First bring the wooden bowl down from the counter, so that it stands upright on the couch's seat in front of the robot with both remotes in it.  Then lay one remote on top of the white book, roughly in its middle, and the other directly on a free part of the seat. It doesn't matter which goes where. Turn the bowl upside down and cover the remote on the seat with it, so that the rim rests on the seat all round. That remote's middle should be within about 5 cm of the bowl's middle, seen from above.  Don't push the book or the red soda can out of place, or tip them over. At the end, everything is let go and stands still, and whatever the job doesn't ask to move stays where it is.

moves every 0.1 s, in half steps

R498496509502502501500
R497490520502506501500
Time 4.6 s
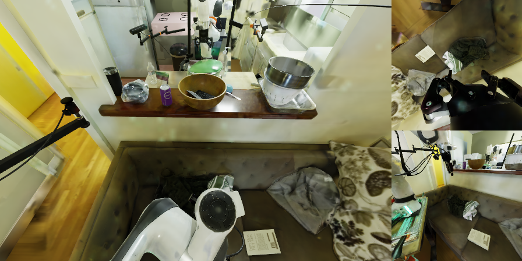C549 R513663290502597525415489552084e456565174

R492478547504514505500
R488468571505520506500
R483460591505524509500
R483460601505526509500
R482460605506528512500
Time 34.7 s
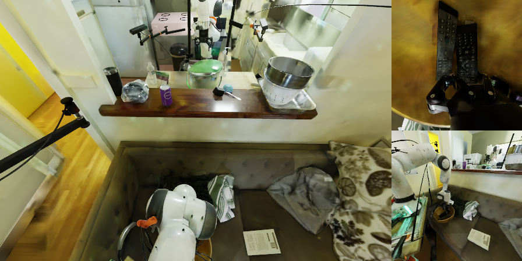C549 R486798284497600491404500530054e490630279

R511344489
R513344483
R512350479
R508378476
R507404475
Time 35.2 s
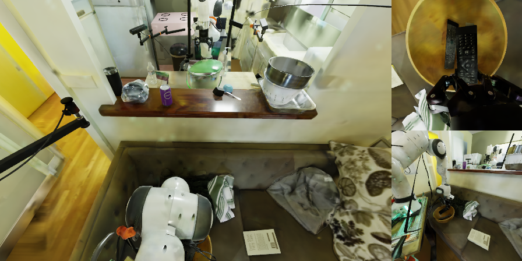C549 R488777285498600492404500528054e485609275

R503436477
R502460478
R501476483
R501482486
R500484490
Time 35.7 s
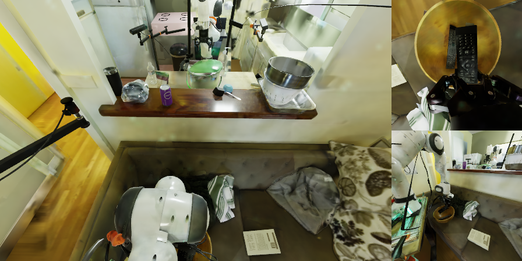C549 R488772283498600491404500527054e482603272

R499484492
R499484494
R500486497
R498490499
R500496500
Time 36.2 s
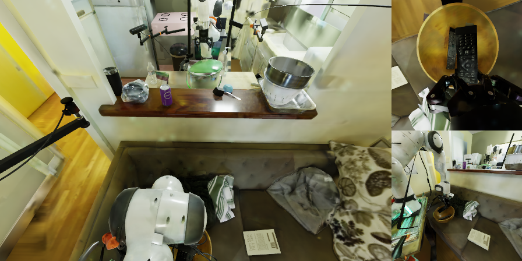C549 R488770282497599490404500529054e481601271

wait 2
R501504498
R500504500
R500504500
R500504500
R500504500
R500504500
R500504500
R511504499
R522502497
R551500494500500497490
R575498492
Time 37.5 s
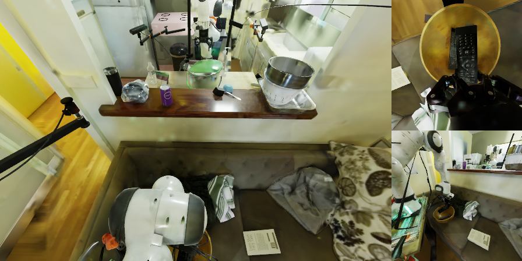C549 R491769281498599490405501530054e481601271

R594496489498498496490
R601494490
R603492494
R572494502502494501490
R570492504502494501490
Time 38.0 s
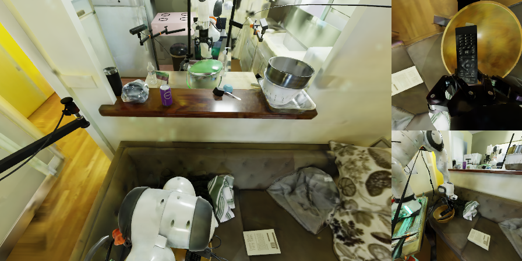C549 R508769278501599488405505532054e486601270

R576490503502492501490
R587490502500492500490
R574490502502492501490
R580492501502492501490e540498488
R584496499502492501490
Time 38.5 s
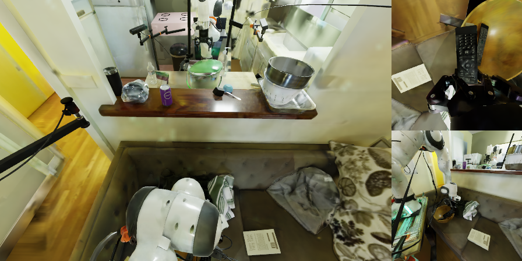C549 R522768277503599488405507531054e489601269

R595498498500492500490
R577500499502494501490
R580508498500494500490
R582518498500492500490
R594526497500492500490
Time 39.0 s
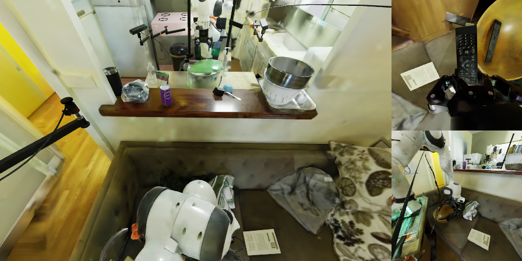C549 R536767276504599488406508532054e495602268

R592550495500492500490
R589568493498492499490
R575574495498492499490
R554590499497490500490
R539602502500490500490
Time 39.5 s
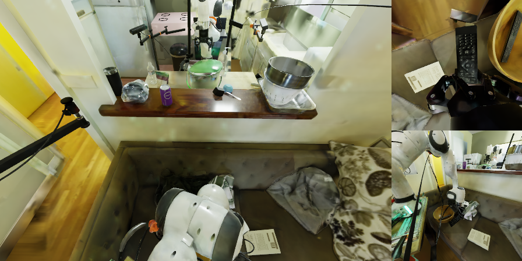C549 R548776274505599487406509532054e503611269

R526602505500490500490e553596510
R515610507500492500490
R509612507501492498490
R505606509502496497490
R500606510502496497490
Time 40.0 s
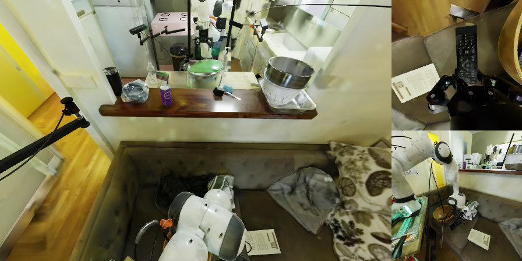C549 R548790273504599486405508530054e508624272

R497604510504496495490
R500592510504498495490
R501580508
R507562508
R511546506
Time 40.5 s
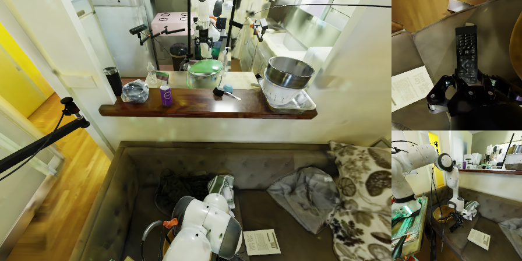C549 R545805274504599486405508529054e509637273

R512532507
R512526504
R510520503504498498515
R508520503504498498515
R508518503504498498515
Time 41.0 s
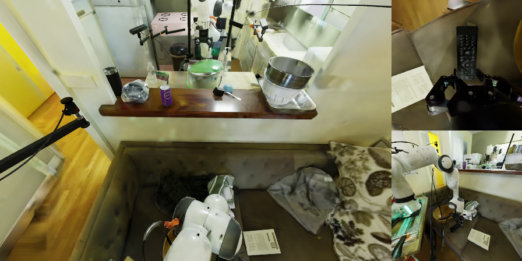C549 R546806274504599486405508530059e510639273

R508518503501498498509
R507518501
R506518499
R505516496
R505512496
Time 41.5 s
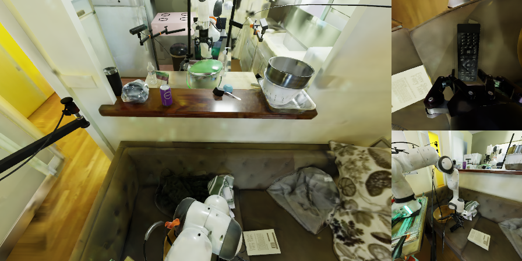C549 R547808275505599487405509529068e510641272

R503506500
hold
R499498504
R500482503
R504468501
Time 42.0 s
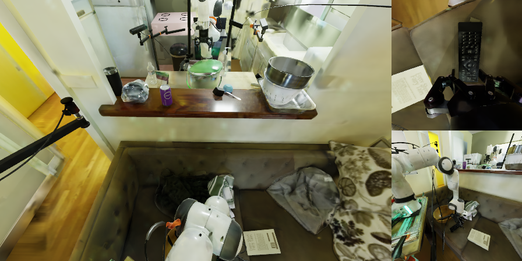C549 R547809275506599487405509529068e511641272

R511430499
R516394495
R519354489e495356486
R514326485e483330479
R499358482498500506500
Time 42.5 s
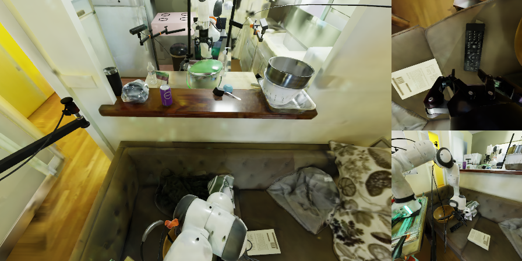C549 R554794277509599489405512529068e510629271

R471364475495500506500
R449372471492502504500
R420394469487502500500
R398412472484502498500
R391432474484502498500
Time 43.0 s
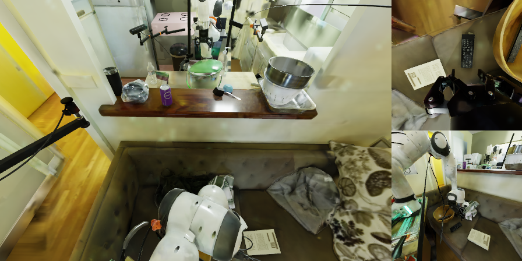C549 R547777276510598486405514528068e501613271

R387448473484502495500
R389458470485504493500
R392462470485506493500
R418466475488506496500
R420466476488506493500
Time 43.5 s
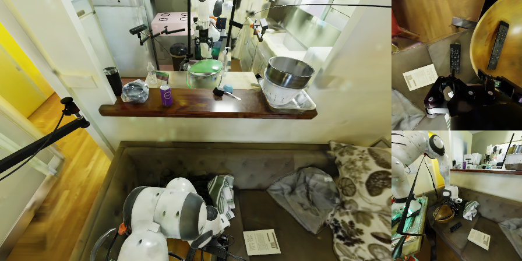C549 R530774274515597479406521527068e481610276

R417464476488506493500
R408464475486508492500
R423468478489506494500
R419470480488506493500
R416472481488506493500
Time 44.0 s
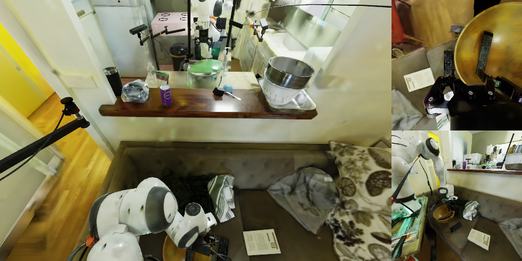C549 R514772272520594472408527527068e459610275

R413474481487506490500
R429478483489506491500
R435484483489504491505
R448490482489506491505
R455492486489506491500
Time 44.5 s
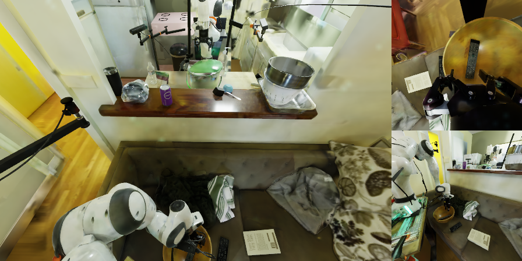C549 R500771271524591466409533526074e442610270

R463494489491504493500
R469494494492504494500
R475494496494504495500
R481496498492504497500
R483496499492502497500
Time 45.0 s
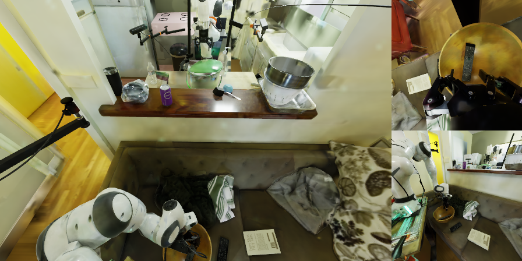C549 R494772270526589463411537526074e434612267

R483496502492502497500
R482496501495502496500
R482496501495502496500
R487494497494502498500
R491492498
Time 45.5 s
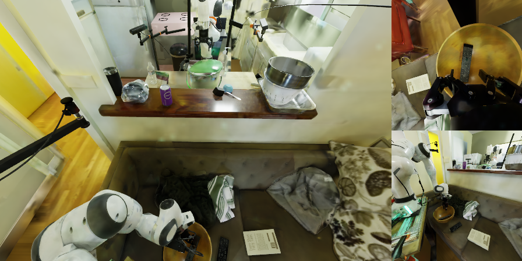C549 R492773270527588462411539526074e431613266

R497492498
R498490499
R498490499
R498490499
R497490500
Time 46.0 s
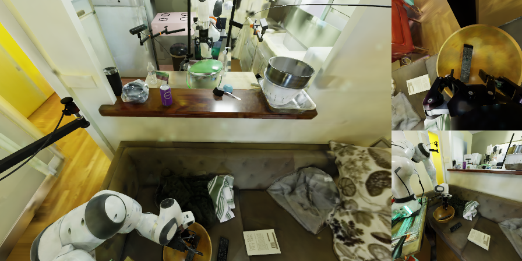C549 R492773270527588460412539526074e430614266

R497492500
R496496499
R497498498
hold
hold
